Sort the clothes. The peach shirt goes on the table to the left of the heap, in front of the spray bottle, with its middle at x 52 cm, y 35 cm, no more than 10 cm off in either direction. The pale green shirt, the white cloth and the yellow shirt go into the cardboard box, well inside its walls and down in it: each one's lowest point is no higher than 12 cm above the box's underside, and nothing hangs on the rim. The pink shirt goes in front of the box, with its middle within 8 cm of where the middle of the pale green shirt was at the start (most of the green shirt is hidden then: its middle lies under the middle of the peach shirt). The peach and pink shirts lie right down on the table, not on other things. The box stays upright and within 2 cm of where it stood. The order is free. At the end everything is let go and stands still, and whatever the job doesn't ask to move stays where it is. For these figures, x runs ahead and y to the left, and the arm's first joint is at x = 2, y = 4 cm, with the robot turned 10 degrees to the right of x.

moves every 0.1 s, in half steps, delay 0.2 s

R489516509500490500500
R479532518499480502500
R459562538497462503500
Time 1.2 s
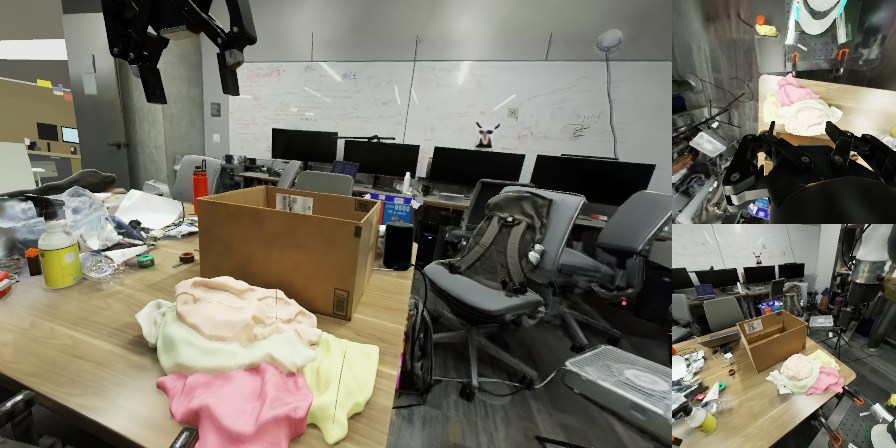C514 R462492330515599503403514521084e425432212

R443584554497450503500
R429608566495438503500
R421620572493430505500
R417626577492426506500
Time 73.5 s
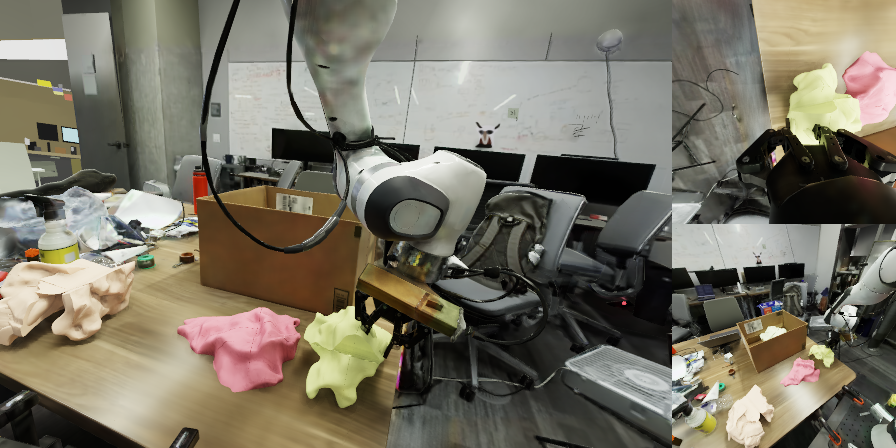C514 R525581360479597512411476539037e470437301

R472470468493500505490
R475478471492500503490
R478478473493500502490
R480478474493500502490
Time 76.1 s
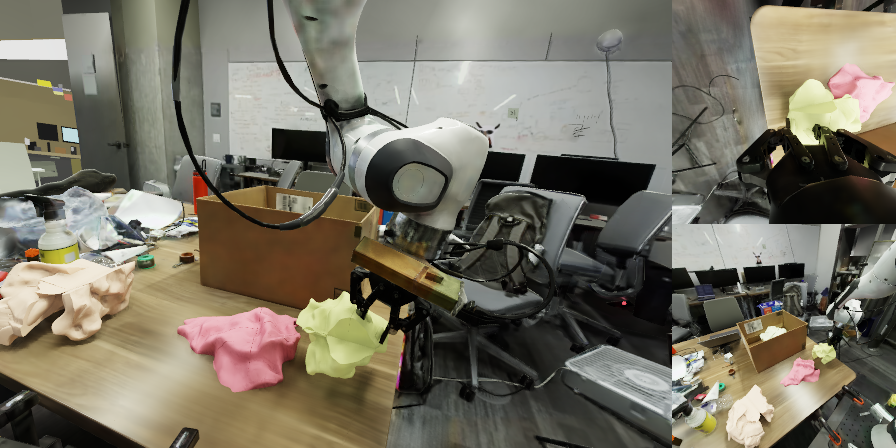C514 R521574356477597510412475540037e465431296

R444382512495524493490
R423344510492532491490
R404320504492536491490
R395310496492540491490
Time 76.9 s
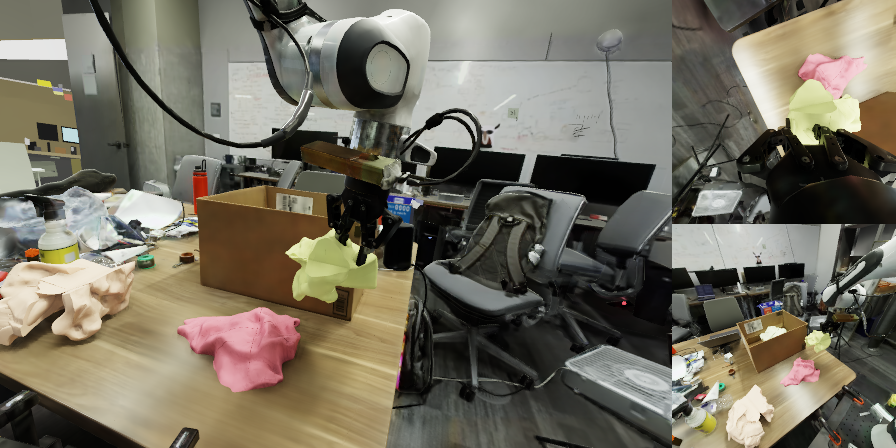C514 R507537365490599507426488566036e448419276

R399336510489544491490
R401350541489548491490
R405362566492552491490
R411394600498556496490
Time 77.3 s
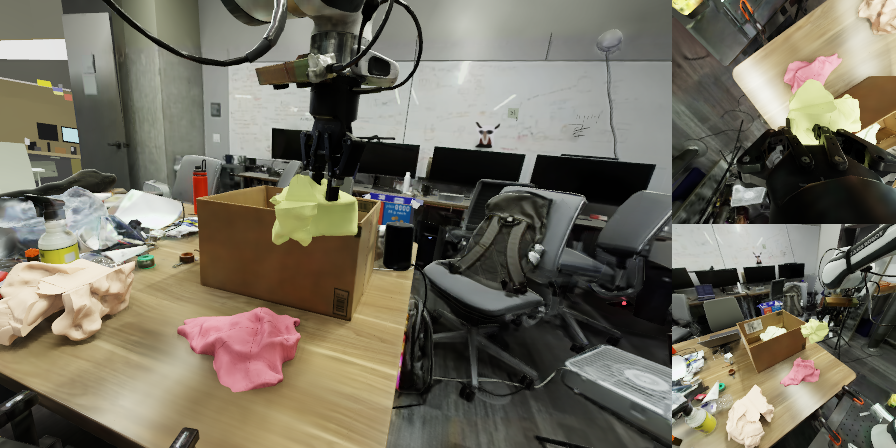C514 R493512368496600504442494581036e440416264

R417420626503560503490
R427454648506558505490
R433480665508558509490
R436500677508556512490
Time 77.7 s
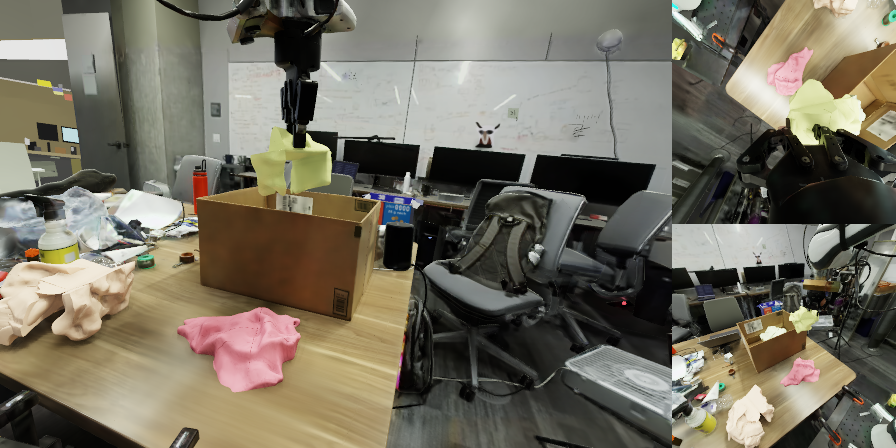C514 R478495387501600509470492595036e439417269

R438508687509554514490
R437508694512554513490
R436506696512554513490
R436502696514554512490
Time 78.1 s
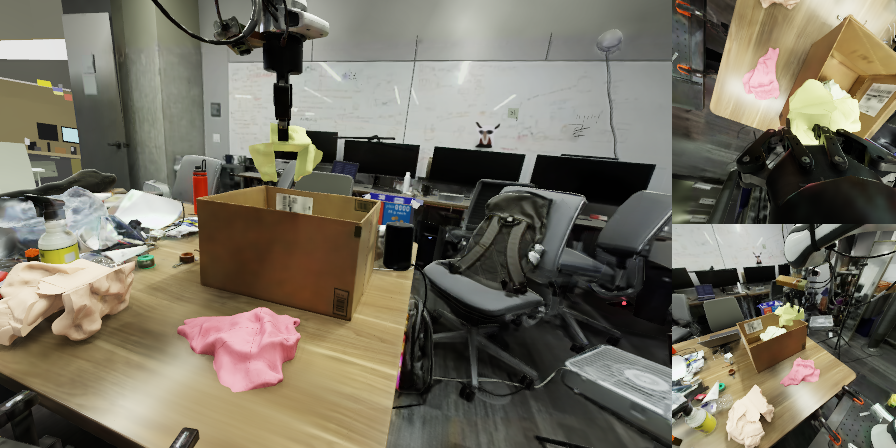C514 R470496409501599513494487599036e441420282

R438500696515554510490
R443512694513556509490
R444524692515560507490
R454570669508548507490
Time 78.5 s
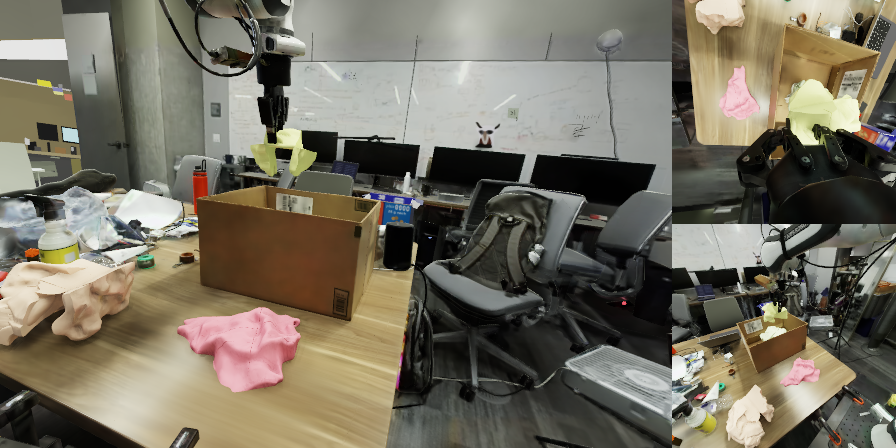C514 R460496435500598521522480595036e442429301

R463610643500536506490
R483650599493520502490
R497670564489512501490
R505678536487506499490
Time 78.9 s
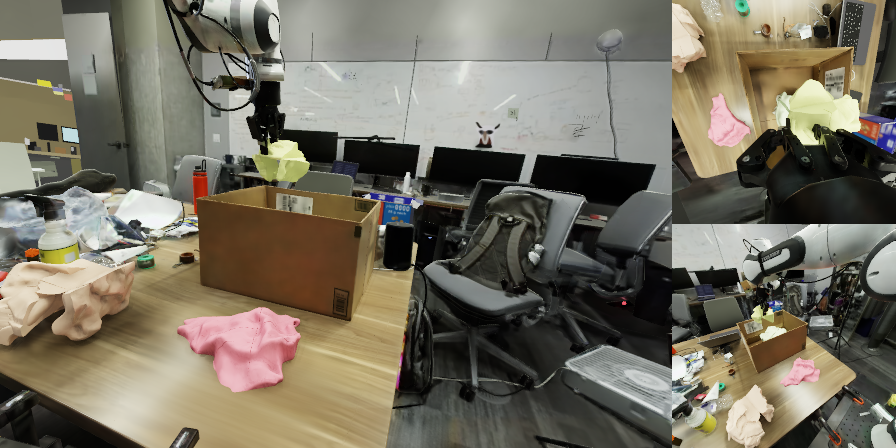C514 R453513455501598521542481589036e442444320

R506674524489504501490
R502672515489502501490
R501670511489502501490
R499656513490500499490
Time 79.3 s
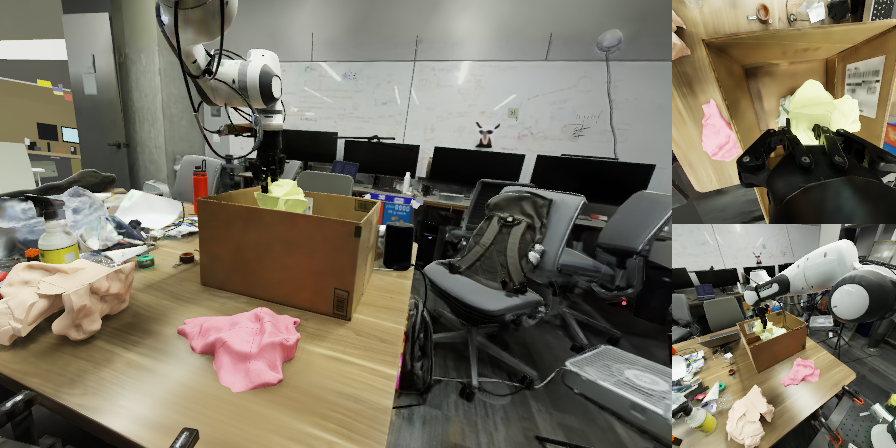C514 R453542457501599513544488589036e442458330

R499644513492500501490
R500610516
R500582516497500500490
R500544516
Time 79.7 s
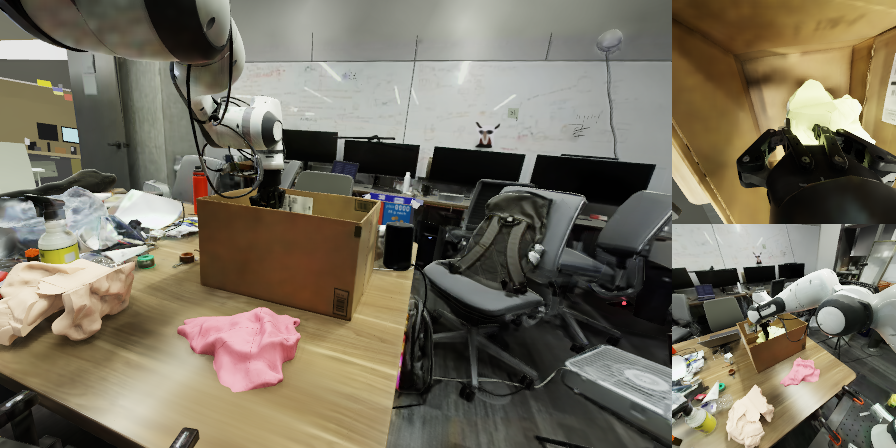C514 R453562457501600508544493590036e442467334

R499516513
R499500510
R499492507
R499492504
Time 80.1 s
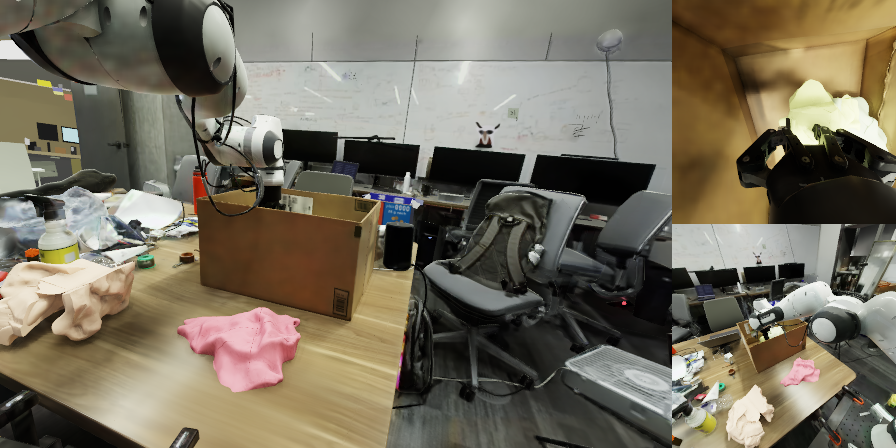C514 R453569458501600507544493590036e442473337

R499496502
hold
hold
R497502497
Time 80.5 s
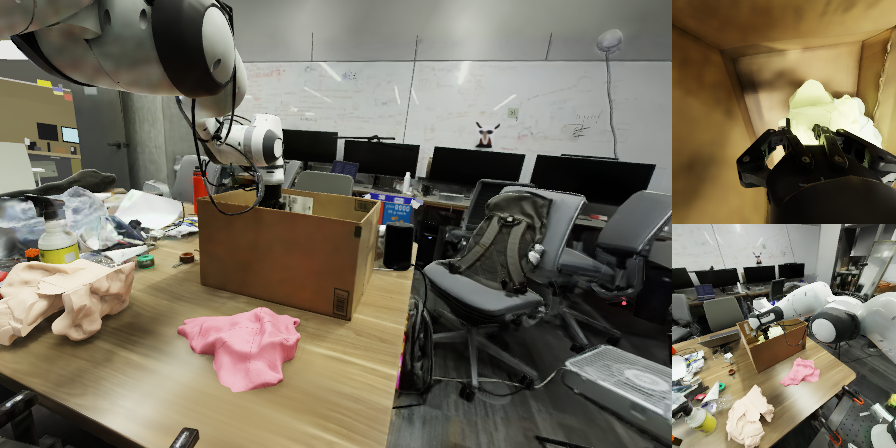C514 R454567459502600508544492590036e442473337

hold
R497506497
R498510499
R498516499
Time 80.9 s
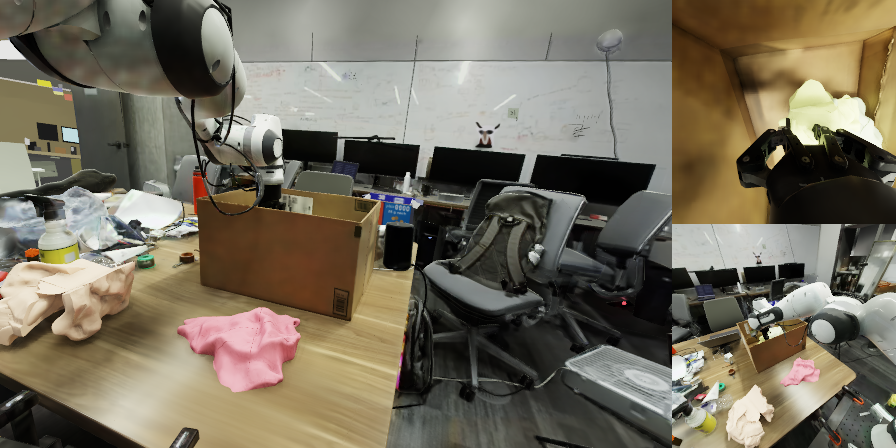C514 R453568459501600507544493590036e442474337

R497520500
R497522500499500502490
R497520503
R499518504
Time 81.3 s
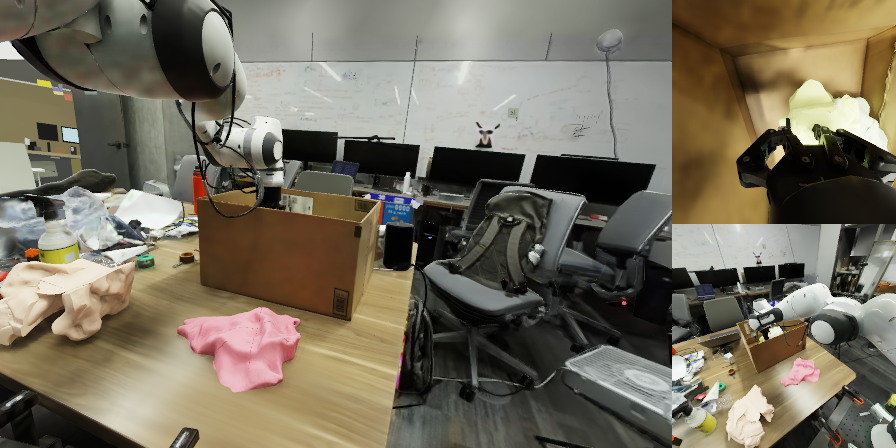C514 R453570458501600506544494590036e442475337

R499520502
R500522500
R500524500
R501528498
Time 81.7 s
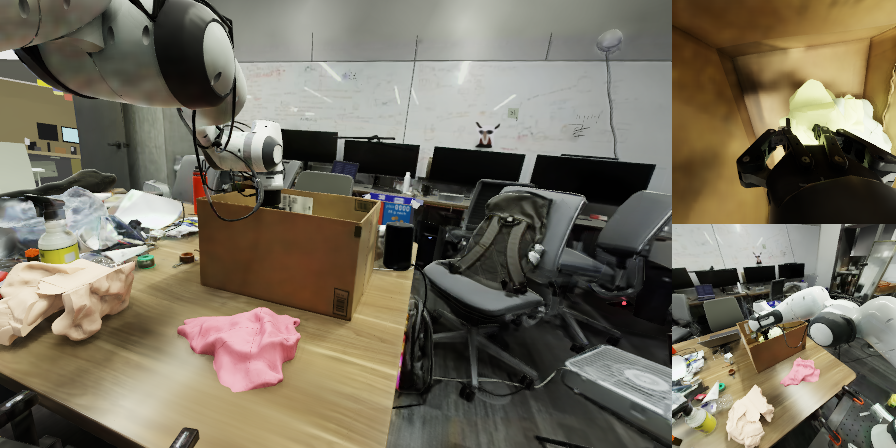C514 R453572459501600506544494590036e442477338

R501530498500500503490
R501532498
R504534498
R504536498
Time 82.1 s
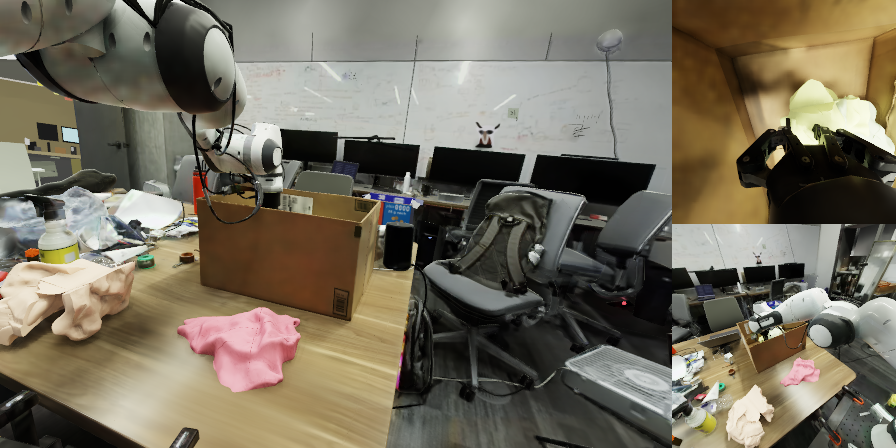C514 R452574459500600506544494590036e442478338

R504538498
R504540498
R504536495
R500500500
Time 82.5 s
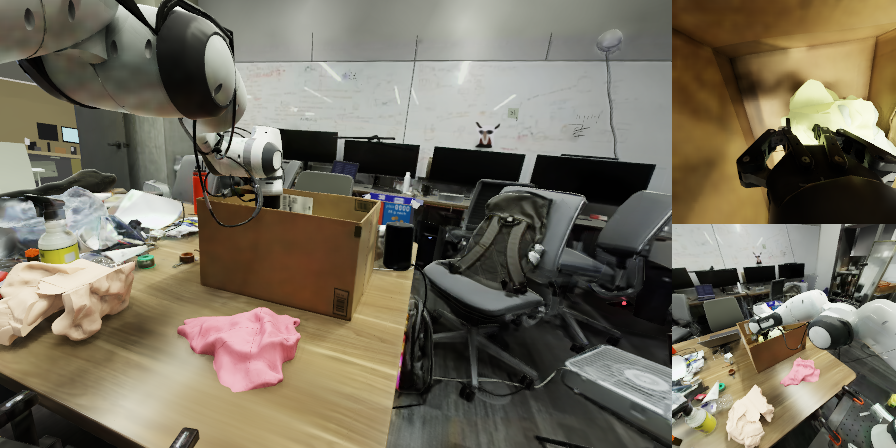C514 R452576459500600506544494589036e442479338

R500500500
hold
R501508493
R499510492497500500525
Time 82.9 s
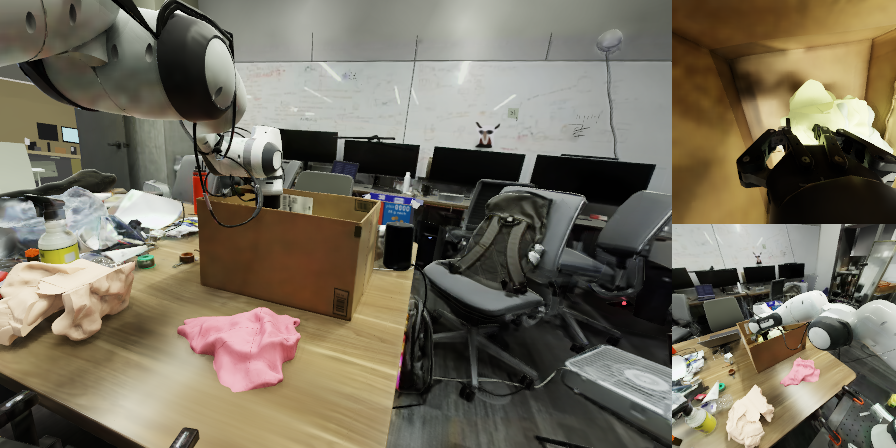C514 R452575460500600508544493589036e442480339

R498510493497500500525
R500508494497500500525
R500504497500500500518
R502498501503500500510
